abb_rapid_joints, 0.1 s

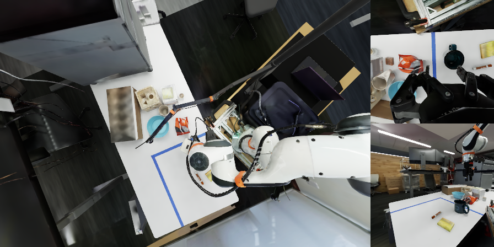R joints -28 -28 -17 -156 -12 124 -11, 248 235 281, -2 -11 -99, -91 41 -2, 71. Camera 377 223 1081, 3 -2 -100, -70 -71 0
MoveAbsJ [-28.3,-28.1,-16.6,-156.3,-12.2,123.6,-10.8], vmax, fine, tool0;
g_MoveTo 70.6;

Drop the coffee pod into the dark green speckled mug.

MoveAbsJ [-30.9,-27.9,-18.8,-146.0,-13.7,110.5,-15.6], vmax, fine, tool0;
g_MoveTo 70.1;
